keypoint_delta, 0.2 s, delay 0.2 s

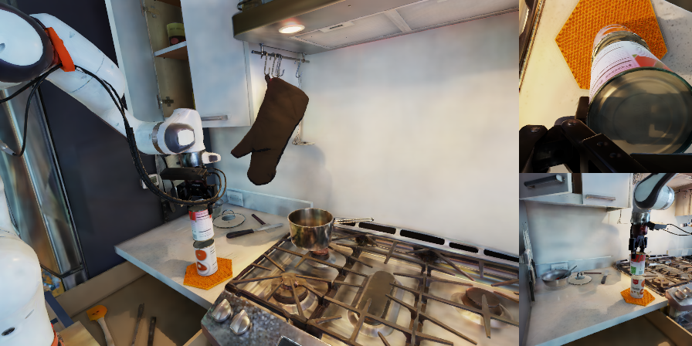R -232 333 814, 0 100 0, -96 0 29, 75. Camera 563, -2 25 97, 100 8 0

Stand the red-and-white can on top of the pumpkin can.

R499497492460501512537500489
